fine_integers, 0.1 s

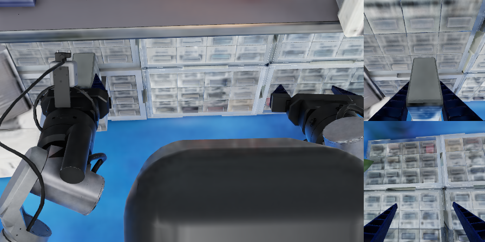R 508 -252 240, 83 -6 -56, 7 100 0, 103. L 546 192 254, 97 -1 -26, -1 -100 0, 45. Camera -24 21 944, 55 -2 -83, -4 -100 0
50764,-25159,23971,744,21656,-429,10268,54557,19197,25376,24848,-140,19134,4538

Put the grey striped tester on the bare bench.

50776,-25177,23980,754,21658,-419,10339,51867,18796,25374,24546,-867,18901,3391
